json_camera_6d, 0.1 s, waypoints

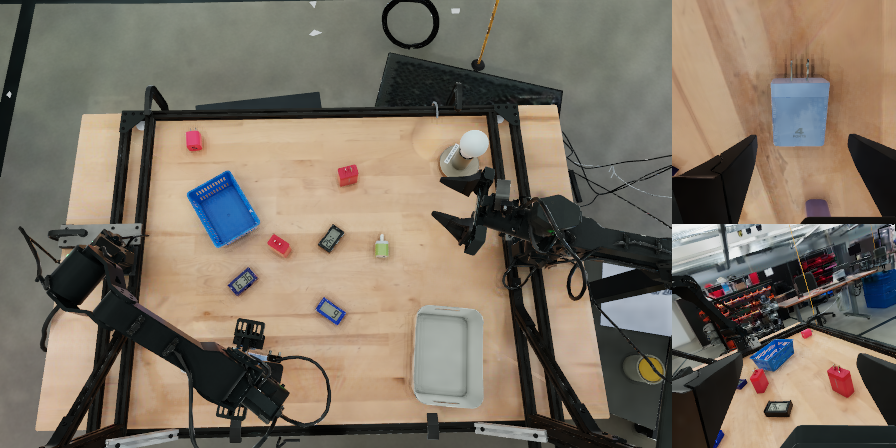R 202 -50 827, -95 -32 7, 30 -78 55, 80. L -183 292 894, -3 26 97, -18 95 -26, 63. Camera 996, 1 -26 -97
{"right": {"position": [0.202, -0.050, 0.827], "rotation": [0.115, -0.538, -0.835, 0.302, -0.782, 0.546], "gripper": 0.080}, "left": {"position": [-0.183, 0.292, 0.894], "rotation": [0.984, 0.178, -0.017, -0.176, 0.949, -0.260], "gripper": 0.063}}

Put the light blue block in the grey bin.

{"right": {"position": [0.202, -0.050, 0.827], "rotation": [0.115, -0.538, -0.835, 0.303, -0.781, 0.546], "gripper": 0.080}, "left": {"position": [-0.183, 0.298, 0.919], "rotation": [0.983, 0.184, -0.017, -0.182, 0.950, -0.255], "gripper": 0.070}}
